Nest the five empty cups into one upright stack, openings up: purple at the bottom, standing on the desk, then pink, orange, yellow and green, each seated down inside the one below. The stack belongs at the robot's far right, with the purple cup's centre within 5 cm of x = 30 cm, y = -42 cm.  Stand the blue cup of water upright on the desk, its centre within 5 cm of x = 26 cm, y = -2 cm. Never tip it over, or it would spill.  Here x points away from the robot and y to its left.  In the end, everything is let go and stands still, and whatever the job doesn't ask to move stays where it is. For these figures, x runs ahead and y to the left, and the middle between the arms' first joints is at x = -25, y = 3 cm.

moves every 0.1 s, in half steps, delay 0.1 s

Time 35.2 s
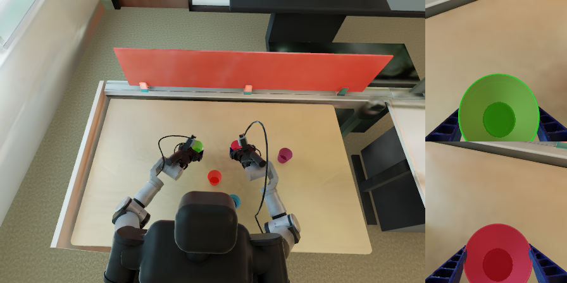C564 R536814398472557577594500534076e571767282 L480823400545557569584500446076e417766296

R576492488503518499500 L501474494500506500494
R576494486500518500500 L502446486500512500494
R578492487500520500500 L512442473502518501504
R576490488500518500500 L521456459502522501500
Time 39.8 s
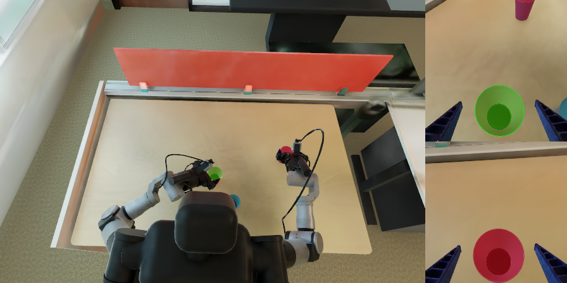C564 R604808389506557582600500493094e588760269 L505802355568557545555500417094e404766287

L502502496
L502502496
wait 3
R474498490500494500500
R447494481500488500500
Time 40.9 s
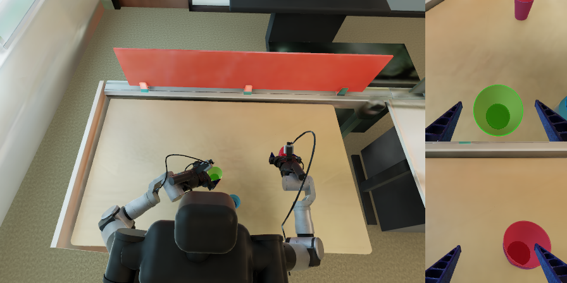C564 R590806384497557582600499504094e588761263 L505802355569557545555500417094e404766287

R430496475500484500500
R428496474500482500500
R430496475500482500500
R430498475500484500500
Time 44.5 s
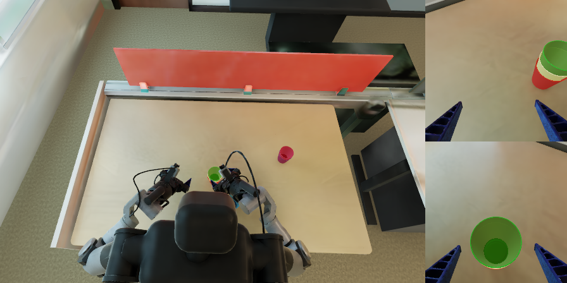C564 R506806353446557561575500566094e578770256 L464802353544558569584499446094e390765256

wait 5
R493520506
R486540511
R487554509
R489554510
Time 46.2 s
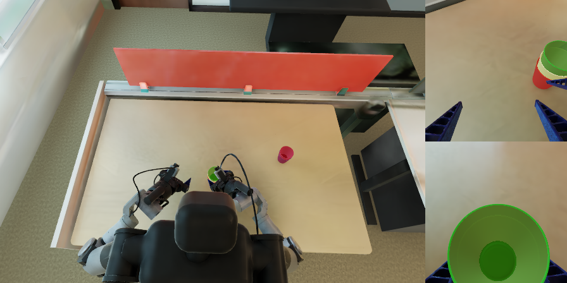C564 R501824358445557561574500567076e572773259 L464802353544557569584499446094e390765256

R512476503500504500494
R524448506500506500494
R545444518501512498504
R558460522501518498500
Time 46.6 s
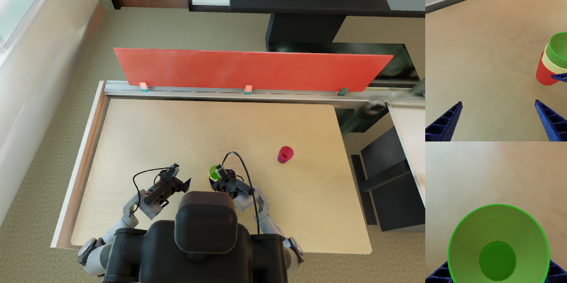C564 R504818359447557563576500564076e573772258 L464802353544557569584499446094e390765256

R567476521500522500500 L525496487500508500500
R569482522500522500500 L548492476500516500500
R571488523501522498500 L560496468500520500500
R570488525503522499500 L561500466500522500500
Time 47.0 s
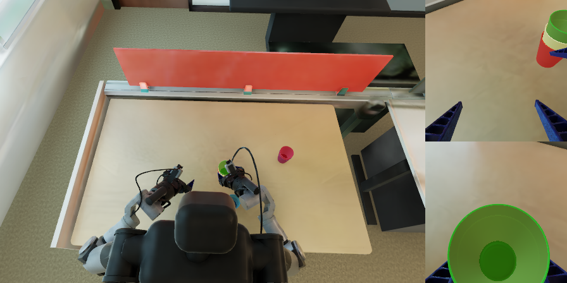C564 R517813363457557570585500552076e574772256 L470801350549557566580500440094e391766258

R569488522500522500500 L564506465500522500500
R569488522500520500500 L563508467500522500500
R568486524500520500500 L563512467500522500500
R571490523500522500500 L563514467500522500500
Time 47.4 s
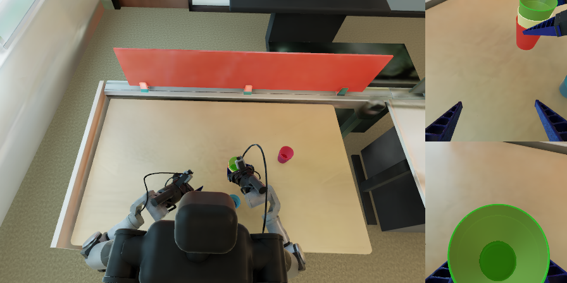C564 R531811368468557576592500539076e574772255 L482802343559557557570500429094e392767262

R571490523500522500500 L563516467500522500500
R571490523500522500500 L560516468500522500500
R573490524500522500500 L561518466498522499500
R570488525500522500500 L561518466498520499500
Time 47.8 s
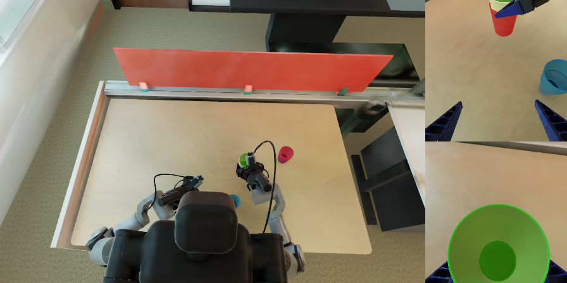C564 R545809373480557580597500524076e574772255 L495805337567557547558500418094e395768266

R570488525500522500500 L560520468500520500500e527514519
R568486524500522500500 L560520468500522500500
R569482522500522500500 L559522467500522500500
R566478523500520500500 L559522467500522500500
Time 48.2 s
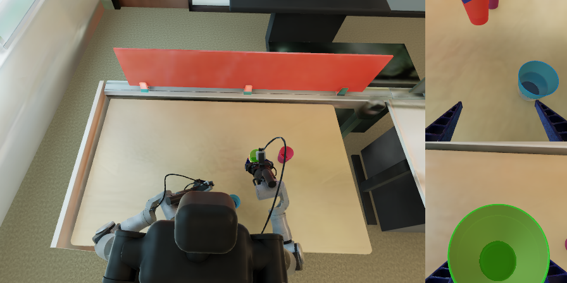C564 R559807378493558581600500509076e573772258 L507809330574557537545500411094e400770271

R559470520501520498500 L556522468500520500500
R550464516503518499500 L547518473500518500500
R534466513502514501500 L537516477499514502500
R528472510500508500500 L529512484499510502500
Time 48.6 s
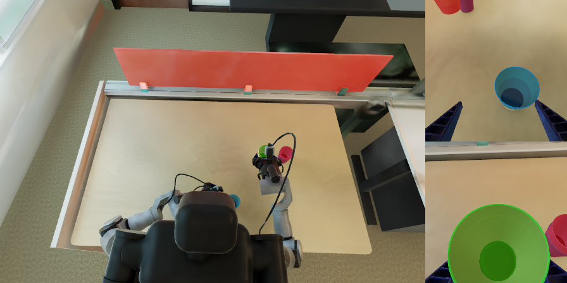C564 R569802381504557582600500496076e573772262 L517812325578557527532500405094e405771277

R520474509 L524510486500508500500
R521476507 L518510488500508500500
R517480506 L516508488500506500500
R515484505 L513506491
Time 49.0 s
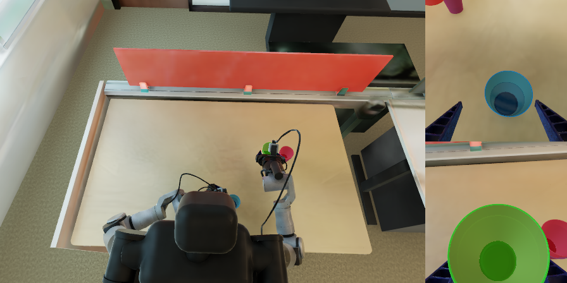C564 R573798383505558582600500494076e575771264 L521814323579557522527500404094e407771280

R514486502 L510506492500504500500
R513488501501502498500 L510506492
R512488503 L510506493500504500500
R511486505 L510506492
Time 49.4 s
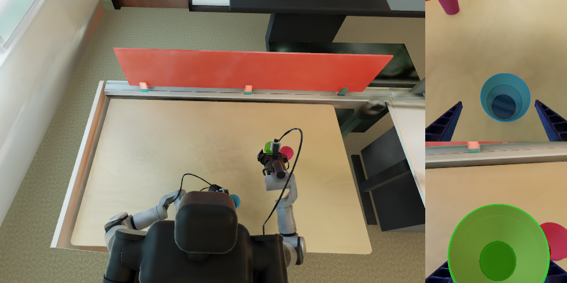C564 R575796383506558582600499493076e576770265 L523815322580557521526500403094e408771280

R512486503 L510504493500504500500
R509492500 L507502494
R506496501 L503502497
R504496500 L502502496
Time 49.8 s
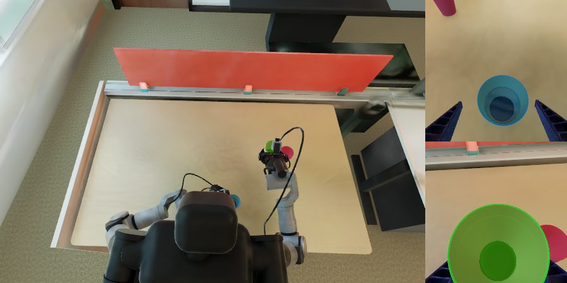C564 R576794384506557582600499493076e577769266 L525815321580557520524500403094e409771281

R504496500 L502502495
R504496500 L502502495
R504496500
hold
hold
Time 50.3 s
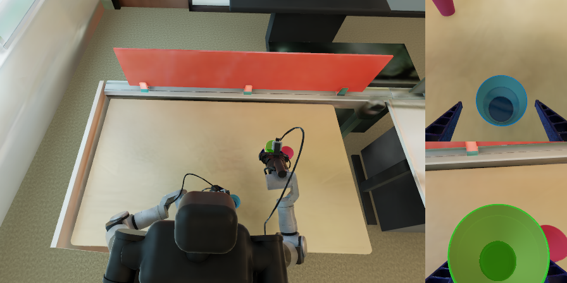C564 R576794384506557582600499493076e577769266 L525816321580557519523500403094e409771281

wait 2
R525500509
R550500516
R566498519
R565500521
R567500521
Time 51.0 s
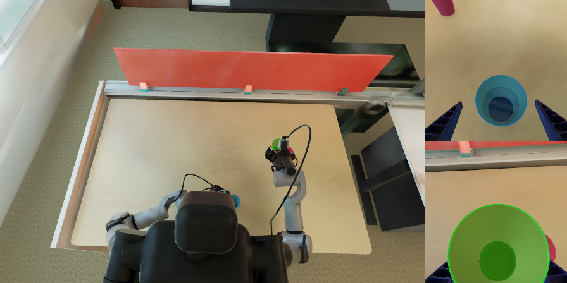C564 R586794387506557582600499494076e581766268 L525816321580557519523500403094e409771281

R567500521
R565506521
R565512521
R549532513
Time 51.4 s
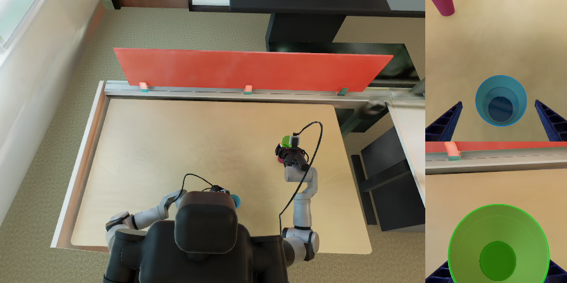C564 R599794391506557582600499494076e586761271 L525816321580557519523500403094e409771281

R532548508
R513564501 L513516499
R500572500 L527532499
R496566498 L528538502
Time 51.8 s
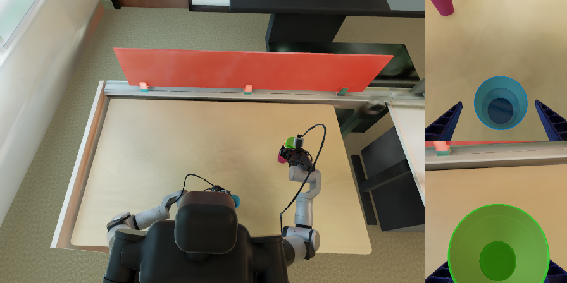C564 R605803393507557582600499493076e586761272 L527818321580557519523500403094e411772281

R495558498 L524536506
R496534500499502502519 L515520507499500502475
R496516500499502502519 L507508503499500502475
R497474497500500500513 L503500503500500500487
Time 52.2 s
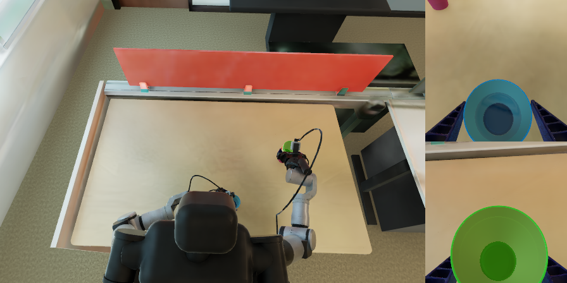C564 R605812392507557582600499492087e584763272 L531824321580557519523499403079e416774281

R497448488 L501500503500500500494
R501442487 L499500502500500500494
R499448478 L498488504500500500494
R499446469 L498476504500500500504
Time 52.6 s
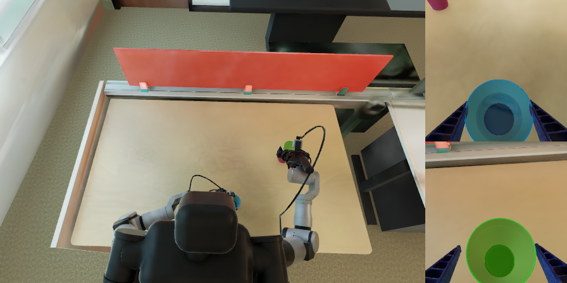C564 R604802390506557582600500493094e586761270 L531824321580558519523499403076e416774281

R501442470 L499468508
R501462478 L500474509
R499472482 L499478513
R498474479 L496478514
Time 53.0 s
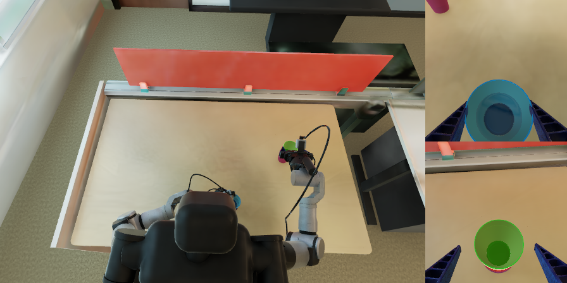C564 R604792385507557582600499493094e589760266 L531820321580558518523499403076e416773282

R499472482 L498478514
R499480487 L499482513
R500484489 L498484510
R500488489 L498486510
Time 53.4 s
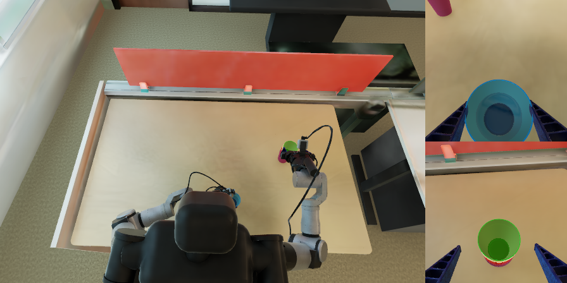C564 R603787382507557582600499493094e591759264 L530817323580558518523499403076e415772284

R501490492 L499488508
R501494494 L499488508
R501492494 L499488508
R500494491 L500488509
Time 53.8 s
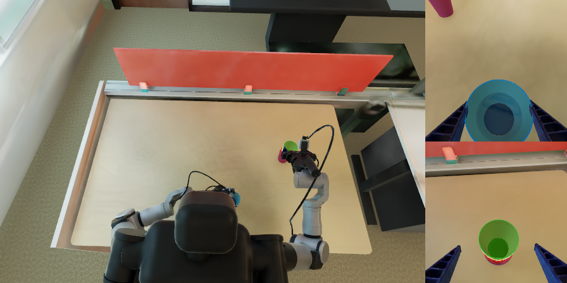C564 R603784381507557582600499493094e592758263 L530816323580558518523499403076e415772284

R501492492 L500488509
R501498494 L499490508
L499492506
R501504498 L499494506
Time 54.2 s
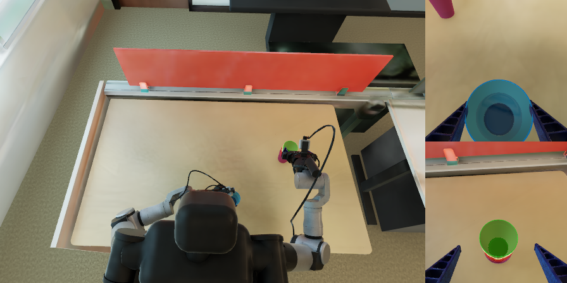C564 R603783380507557582600499493094e593757262 L530815324580558518523499403076e415772285

R501504498 L500494504
R501504498 L500494504
R501504498 L500496504
R501504498 L501496503
L499498502
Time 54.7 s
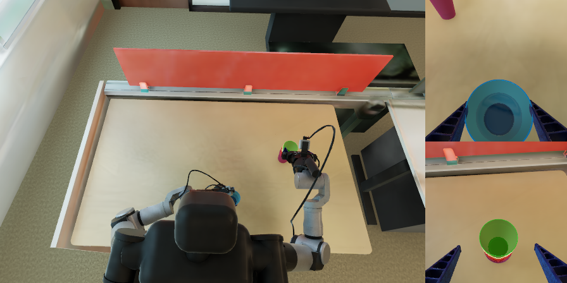C564 R603783380507557582600499493094e593757262 L530814324580557519523499403076e414771285

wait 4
L493500521500498500500
L485502544500494500500
L477504562502492501500
L475506565502492501500
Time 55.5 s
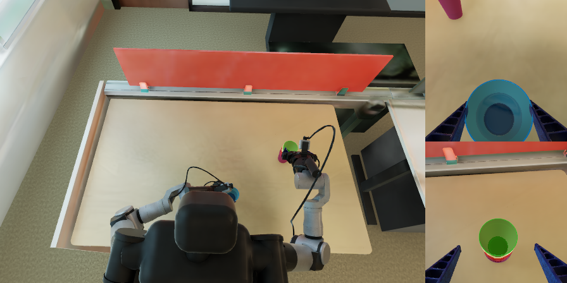C564 R603783380507557582600499492094e593757262 L528814330580557521526499403076e414770287

L473506569502492501490
L472504567499492502504
L472504567499492502500
L473504569502492501500
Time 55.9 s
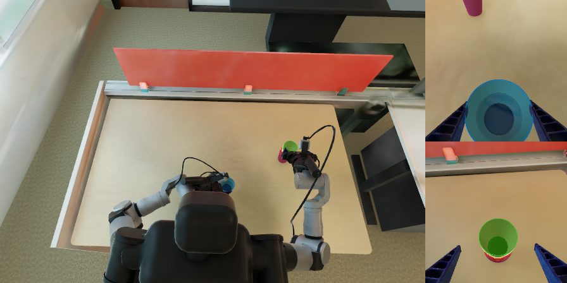C564 R603783380507557582600499492094e593757262 L523815343578557525531499405076e413767292

L473506569500492500500
L474506567499490502500
L472504568501490503500
L474504567500492500500
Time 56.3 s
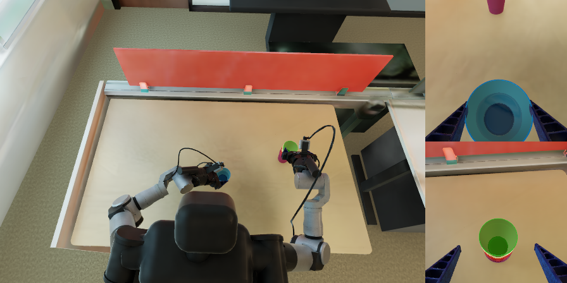C564 R603783380507557582600499492094e593757262 L518815357577557529536499407076e413764298

L472504568500492500500
L472506568501490503500
L472508568501490503500
L475508565500492500500
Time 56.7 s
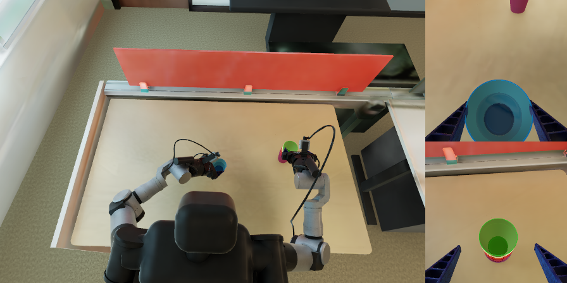C564 R603783380507557582600499492094e593757262 L513816371574557534542500409076e415760302

L477516562
L479526556e538496517
L486532535497498501490e536504507
L491536516497498501504
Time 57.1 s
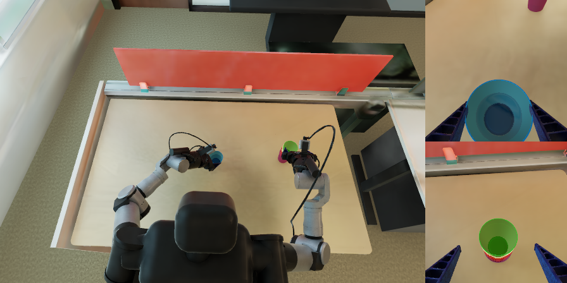C564 R603783380507557582600499492094e593757262 L509819382574557536544500410076e420759306

L496524505500500500519
L497512501498498499519
L495478496498498499512
L491452491
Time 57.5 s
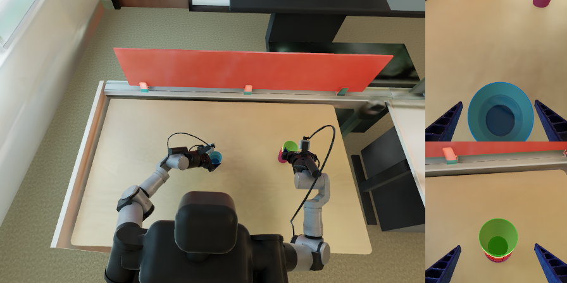C564 R603783380507557582600499492094e593757262 L508821384574557536545499411093e422759306

L471440481
L455442469
L447446467
L449442468
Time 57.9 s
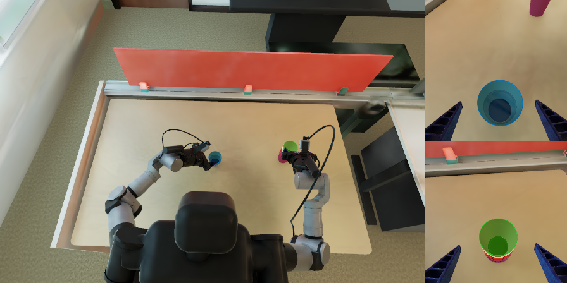C564 R603783380507557582600499492094e593757262 L501809381574557537545499411094e410756305

L470468480
L493494492
L501506494
L500508496
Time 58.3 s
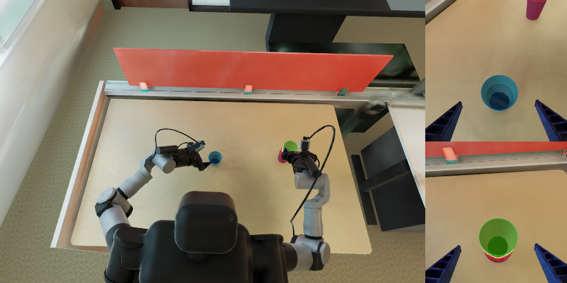C564 R603783380507557582600499492094e593757262 L496802378574556537545500411094e403754303

L500508496
L498508495
L497506497
L499504497
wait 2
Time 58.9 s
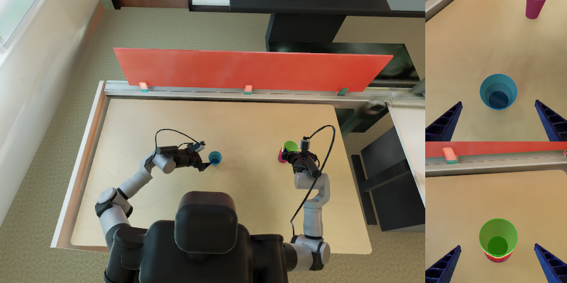C564 R603783380507557582600499492094e593757262 L496803378574557536544499410094e403754302

hold
hold
hold
hold
